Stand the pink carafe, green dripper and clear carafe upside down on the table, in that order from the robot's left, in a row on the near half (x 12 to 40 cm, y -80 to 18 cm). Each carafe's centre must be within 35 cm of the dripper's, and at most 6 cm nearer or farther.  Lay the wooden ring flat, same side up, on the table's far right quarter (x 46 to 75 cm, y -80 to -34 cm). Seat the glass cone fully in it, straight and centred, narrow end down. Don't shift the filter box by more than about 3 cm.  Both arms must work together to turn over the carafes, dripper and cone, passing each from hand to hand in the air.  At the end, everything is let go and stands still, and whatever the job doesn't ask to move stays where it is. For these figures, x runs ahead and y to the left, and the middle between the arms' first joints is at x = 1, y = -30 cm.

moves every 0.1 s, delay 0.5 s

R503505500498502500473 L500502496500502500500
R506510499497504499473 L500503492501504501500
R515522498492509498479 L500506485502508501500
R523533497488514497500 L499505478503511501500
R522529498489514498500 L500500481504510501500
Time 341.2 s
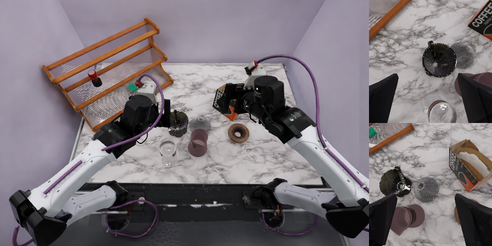C561 R542643356464545582593522529089 L477655349526546585596486478090

R525533498488516498500 L502499479504512501500
R526535498487517498500 L503502477504514502500
R525534498488516498500 L502507477503513503500
R527537497486518497500 L501507473504515503500
R528539496486518497500 L502506471504516503500
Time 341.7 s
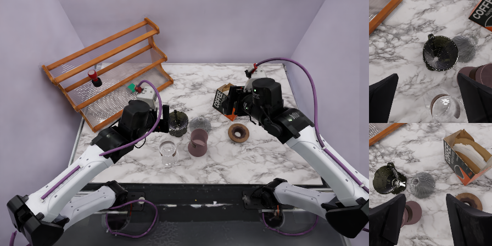C561 R546649355470551581595521522063 L476658345530547583595487473090

R525534497488517497500 L501507473503515503500
R527537496487518497500 L501509472503516504500
R528537496486519497500 L501513472503517504500
R526533496488517497500 L502514474503516504500
R528536495487518496500 L502517475503517504500
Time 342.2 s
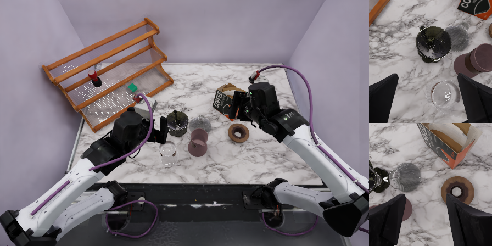C561 R554660354485563576598519503063 L476660336541544580591489460090

R527536494487518496500 L503516477503516504500
R526533495488517496500 L503517480503515504500
R525531494489516496500 L503515482502514504500
R522526494490514497500 L503512486502512503500
R519521494492512497500 L503509489502510502500
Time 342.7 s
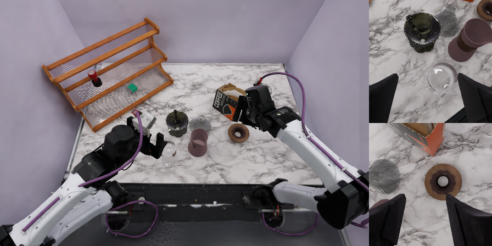C561 R562673354501575567597514482063 L476663327553542574583493444090

R517518495493511497500 L503509491502509502500
R515516495494509497500 L502508493502507502500
R513513495495508497500 L502506495502506501500
R513512495495507497500 L501505496502505501500
R512511495495507497500 L501505496502505501500
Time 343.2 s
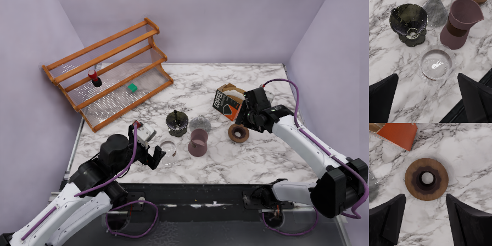C561 R570684353513583555594508465063 L476668320562541567574497433090

R512512495495507497500 L501505497502505501500
R512512494495507497500 L500505497502504501500
R510509494496506497500 L500503499501503500500
R509506495497505497500
R508504495498504497500
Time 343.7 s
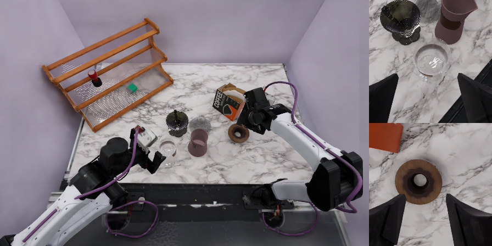C561 R573688352518585549591505459063 L477671317566542562569499428090

R507503495498503497500
R507503496498503497500
R507503496498503497500
R506503496498503497500
R505503497498502498500
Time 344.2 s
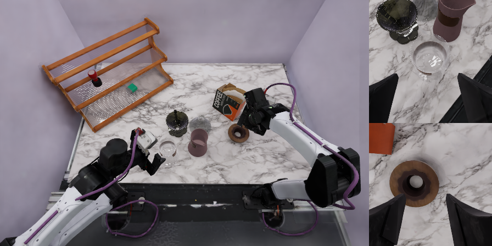C561 R574691352520586546589503455063 L477672317568542561567500426090

R503502498
R501501499
hold
hold
hold
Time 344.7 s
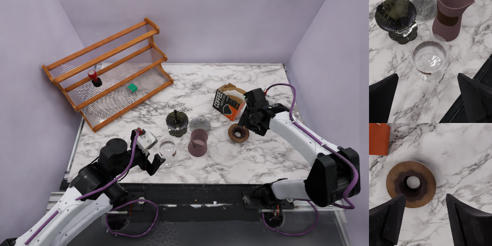C561 R575691351523586545589501453063 L477673316568542560566500425090

R499504500 L505495500501498500500
R499508500 L510492500500496500500
R499518500 L521483500500490500500
R498524503 L529474502499483499500
R497522506503500501500 L524468508501479497500
R495524509504500502500 L521458512503471494500
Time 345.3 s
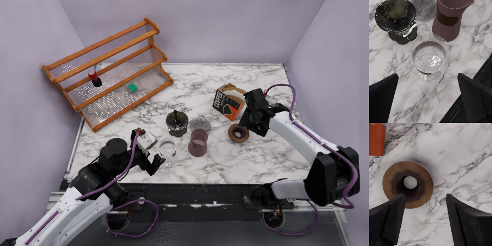C561 R576692351524587544588500453063 L477673316568542560566500425090

R494524512506500502500 L517455514503464493500
R494518512506500502500 L512460511503470493500
R495514511506500502500 L499475507503469493500
R495507513506500502500 L479499507501466496500
R496503512506500502500 L471508504502469497500
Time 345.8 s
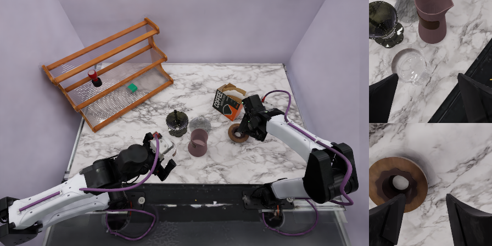C561 R577700348525588539588496453063 L488671312565548559566503425090

R496501510505499502500 L472512503502474498500
R496499509504499501500 L472511507502478499500
R496498508504499501500 L473512507503481500500
R496497508504499501500 L476514505502485502500
R497497507503499501500 L479513503503488503500
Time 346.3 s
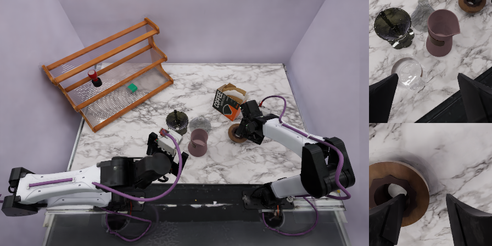C561 R577707348525588540588497452063 L493665312548544576584500446090

R498498506503500501500 L483509503503491503500
R498498504 L484508503503492504500
R499499503 L484508503503492504500
R499499501 L484508503503492504500
L483510503504492505500
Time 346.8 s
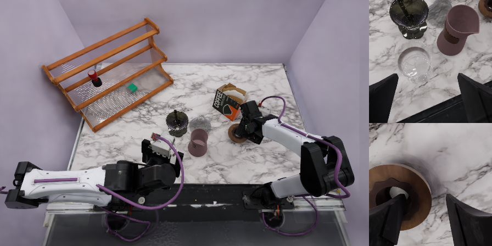C561 R576708349525587542588498452063 L488669313534544583593496464090

L485507503504493505500
L486504503504494505500
L488501504504496505500
L489500504504496504500
L489500504504497504500
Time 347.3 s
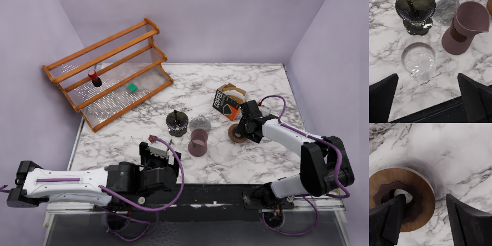C561 R576708351524587544588500452063 L486672312530544585595495469090

L490500503504497504500
L490500503504497504500
L492499502503498503500
L495499502502498502500
L498500501
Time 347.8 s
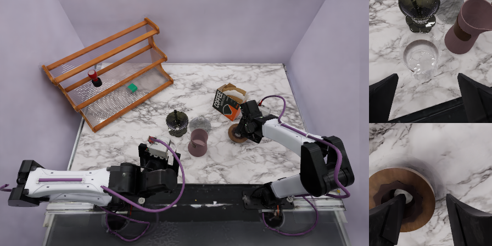C561 R576708351524587544588500452063 L485673312527545585596496472090

hold
hold
hold
hold
hold
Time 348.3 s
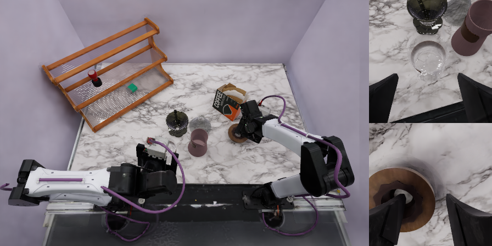C561 R576708351524587544588500452063 L482673313523542587597500474090

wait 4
R500500500500500500460 L502503503
R500499501500500500460 L503507506
R500499501500500500460 L506518515
R500500501500499500471 L507529522
R500499501500499500472 L510535527
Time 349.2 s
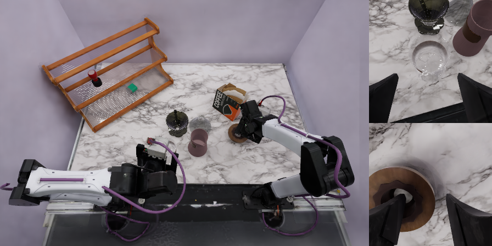C561 R576708350524587544588500452063 L482674313522542588597501475090

R500499501500500500472 L516533527500505498500
R499494499 L520524521500506497500
R498489497 L521516517501507496500
R501476495 L519504510501507495500
R503463493 L515499506501506495500
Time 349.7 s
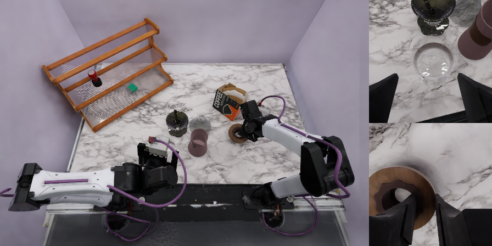C561 R576708350524587543588500452029 L481680318519543589598502478090

R515457501502499501490 L510498502501504496500
R526458509502498501490 L507499501500503497500
R532468510 L505501500500503499500
R535476513499495501490 L504502500
R532480516499493502490 L503502500
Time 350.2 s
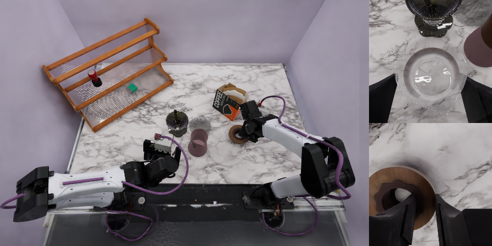C561 R576706348525588541588498452029 L483689325520543588597503477090

R533479522500492502490
R524482521501492502490
R522487525501491502490
R523491527500491502490
R529489533501492502490
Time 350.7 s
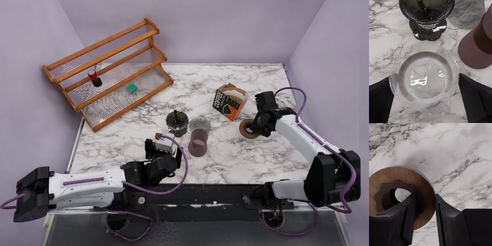C561 R587695350526587541587498450029 L485689325523542588597500474090

R524490529502493502490
R521491533503492502490
R519493536503492502490
R524493545504492502490
R520494537504494502490
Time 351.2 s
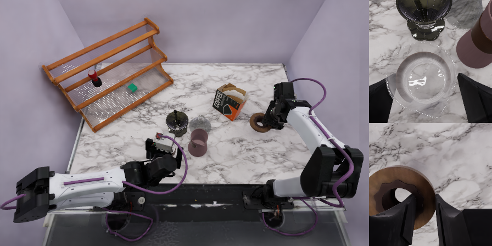C561 R599690357524588540588497453029 L486689325524542587596500473090

R517496539504494502490
R512496544505493502490
R514497553505493502490
R511499542505495502490
R506502541505495502490
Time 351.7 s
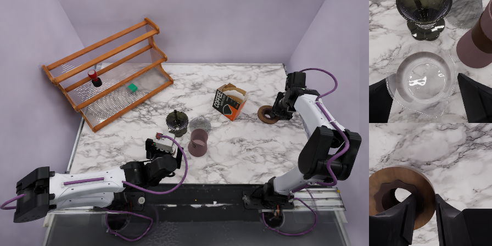C561 R609690367522589540590497457029 L486689325524542587596500473090

R500502543505495502490
R498502554506494501490
R497501544505495501490
R487505539504495502490
R479504538505495502490
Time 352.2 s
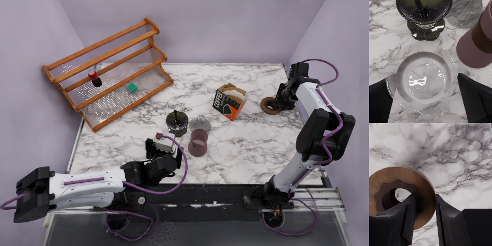C561 R614691380520589540592497460029 L486689325524542587596500473090

R475504546506495501490
R479503537505496501490
R481508531505497502490
R485509524505499501490
R487508525506500501490
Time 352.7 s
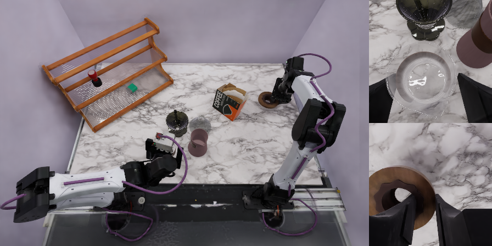C561 R614695393519589542593497463029 L486689325524542587596500473090

R489504525506500501490
R492504524507500501490
R497503521508500501490
R500504518508501501490
R500506517507501501490
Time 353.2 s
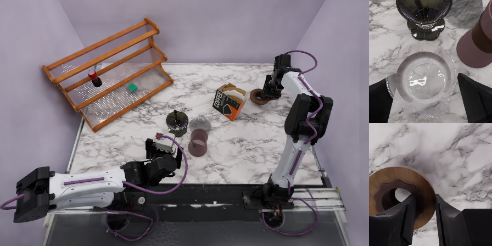C561 R606700401517589542595497468029 L486689325524542587596500473090

R499511513505501501490
R499513510504500501490
R498515508503500501490
R498515507503500501490
R498513507503500501490
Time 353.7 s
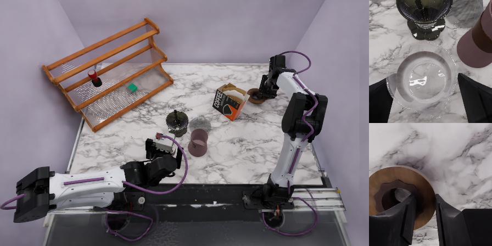C561 R604703405516588544595498469029 L486689325524542587596501473090

R498511507503500501490
R498509507503500501490
R498507507503500501490
R498506506503500502490
R497507506
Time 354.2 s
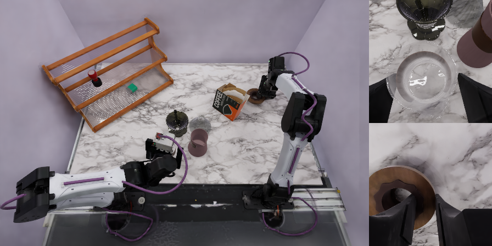C561 R604705406517588545595498468029 L486689325524542587596501473090

R497507506
R497506505
R497504504
R498501503
R498501501
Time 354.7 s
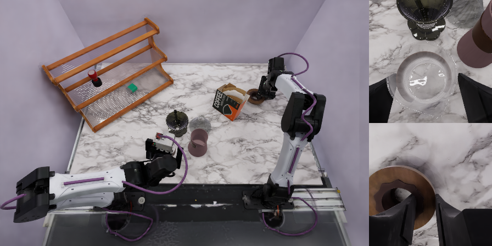C561 R604706406517587546595498468029 L486689325524542587596501473090

hold
hold
hold
hold
hold
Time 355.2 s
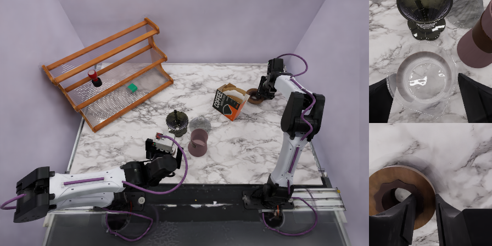C561 R604707407517586548595499468029 L486689325524542587596501473090

R500500499499500500528 L500499500500500500460
R500500499499500500528 L500500500500500500460
R500500499499500500526 L500500500500500500460
L501500500499500499460
L500500500499500499460
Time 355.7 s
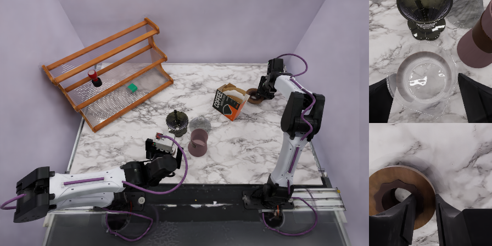C561 R604708408516586548595500468029 L486689325524542587596501473090

L500500500499500499460
hold
hold
R501498500
R501498501
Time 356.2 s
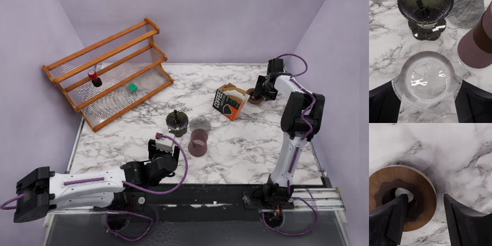C561 R604708408516586548595500468056 L485689325524542588597501474068

R501498501
R501497502 L501494499
R501497502 L501489499
R501498502 L499476499500501499490
R501497502 L498463500500500497490
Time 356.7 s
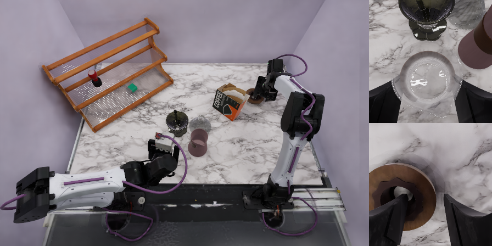C561 R604708407516587547595500468056 L485689325523542588597500474068

R500492502 L491452503501499490490
R500487502 L485444505502497482490
R500489501 L487456505502497484490
R500477497 L484459505502497482490
R499467493501501501500 L484460505501498480490
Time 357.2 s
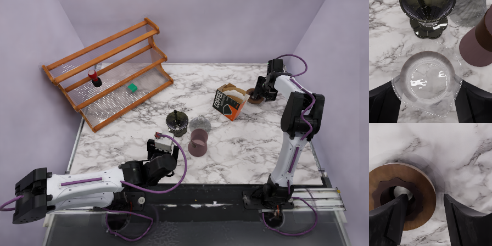C561 R604708407516587546595500468056 L484688325523544587596502474068

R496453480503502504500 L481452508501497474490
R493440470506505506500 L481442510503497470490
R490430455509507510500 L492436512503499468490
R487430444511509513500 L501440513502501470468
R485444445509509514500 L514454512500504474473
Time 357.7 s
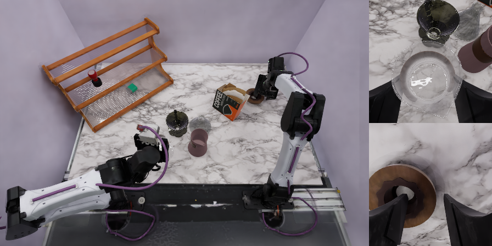C561 R604706407516587546595500468056 L476676326525541588597488478068

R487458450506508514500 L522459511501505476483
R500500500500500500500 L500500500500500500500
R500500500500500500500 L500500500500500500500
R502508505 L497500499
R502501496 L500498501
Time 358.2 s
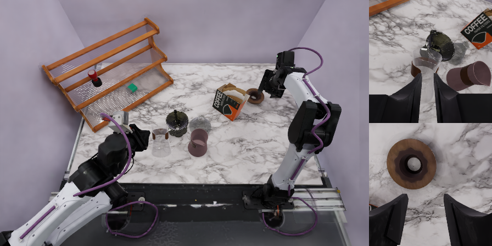C561 R600686396512584552593510463056 L465659331525531592590458489009

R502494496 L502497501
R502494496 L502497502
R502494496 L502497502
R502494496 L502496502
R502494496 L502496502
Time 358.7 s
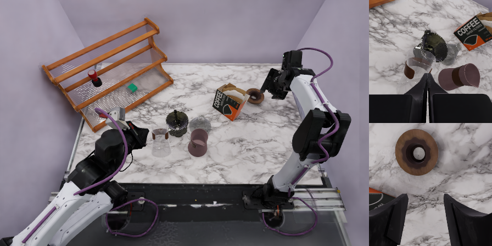C561 R599680392509584554590516460056 L466658332528532590587451490000

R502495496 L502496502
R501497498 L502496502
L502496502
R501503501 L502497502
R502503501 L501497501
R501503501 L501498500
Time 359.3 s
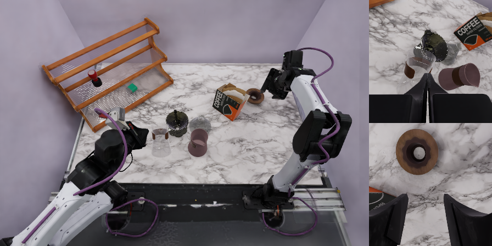C561 R599679392509583555590517461056 L466658332528532590587451491000

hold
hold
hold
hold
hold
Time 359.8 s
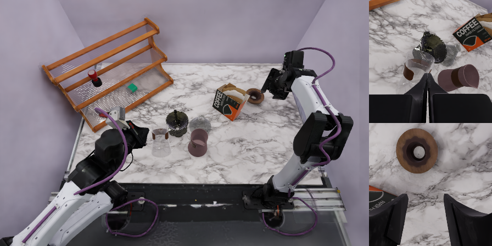C561 R599678391509583556591516461056 L467658332528531591587451490000

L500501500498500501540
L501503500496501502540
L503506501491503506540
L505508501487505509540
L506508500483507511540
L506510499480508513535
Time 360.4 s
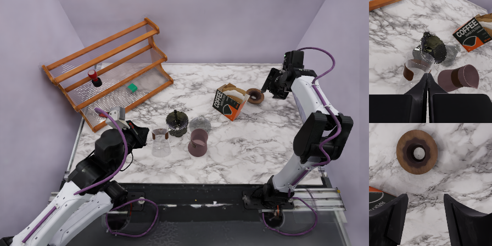C561 R599678391509582556591516461056 L467658332528531591587451490003

L505513496478509514513
L506514494477509514506
L504515493477509514500
L503515492477509514500
L502512492478509513500
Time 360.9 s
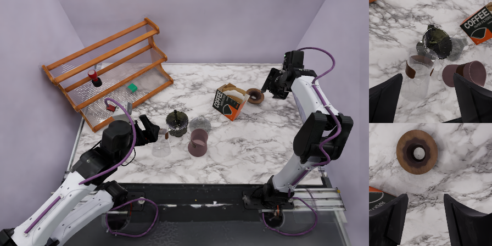C561 R599678391509582556591516461056 L468660334527544586591458493080

L501511492479508512500
L499509491482507510500
L498508490483506509500
L498507490484505509500
L499505491485504508500
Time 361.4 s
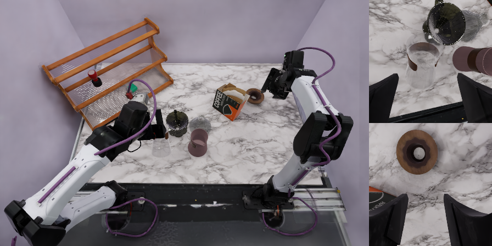C561 R599678391509582556591516461056 L472666336524570568596473493089

L498505492487503506500
L498503491489503505500
L497500491492503503500
L497498492494502502500
L497497492496501501500
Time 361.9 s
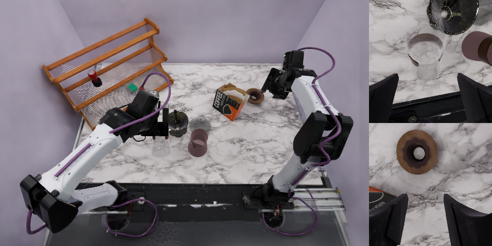C561 R599678391509582556591516461056 L474670336518584551598485490089

L497497493496500500500
L498497494497500500500
L498496494497500499500
L498497495
L498498496
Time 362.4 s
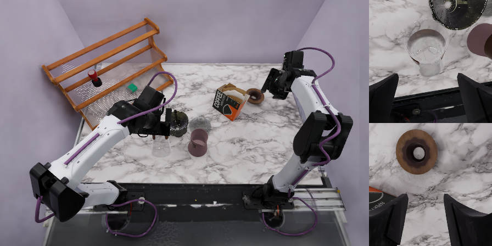C561 R599679391509582556591516461056 L474672336515589544599489488089

L498499498
hold
hold
hold
hold
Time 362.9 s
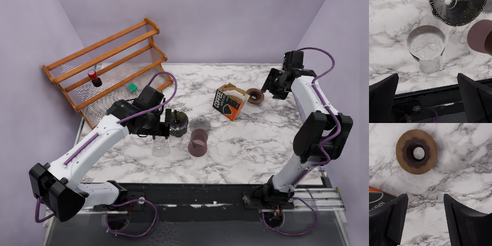C561 R599679391509582556591516461056 L474671334515590542599489488089

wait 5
L501504503
L502510505
L505523511
L506534514
L505538511
L504538511498500503500
L505533510
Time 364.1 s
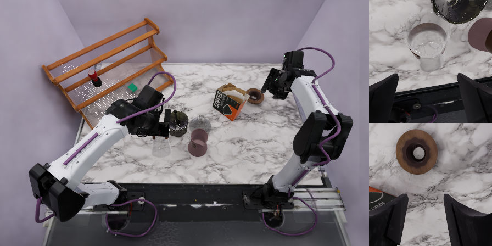C561 R599679391509582556591516461056 L473671334515590541599488488089

L504531510
L503530507
L502527505
L501523503
L500522502
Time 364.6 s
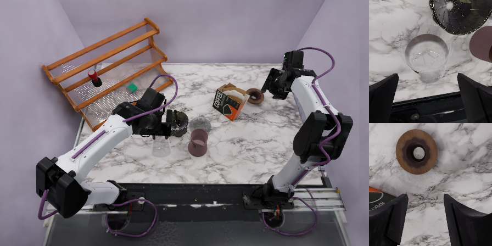C561 R599679391509582556591516461056 L475678338516589542599488489089

L499523501
L498524501498501502500
L498525501498501503500
L498522500498501503500
L499519498497501502500
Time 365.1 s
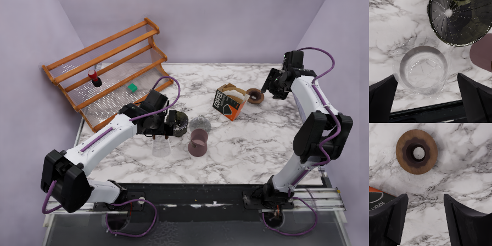C561 R599679391509582556591516461056 L477684341516589543599487489089

L498517497497500502500
L497516496497500503500
L496516495497500503500
L497516495497500503500
L497515495497500503500
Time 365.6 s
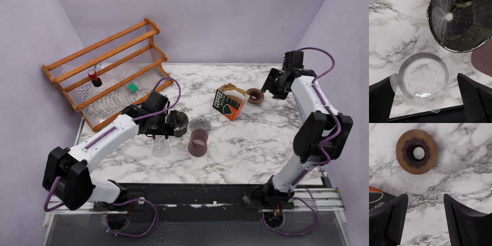C561 R599679391509582556591516461056 L477686343516589544599487489089

L498509497
L499503500
hold
hold
hold
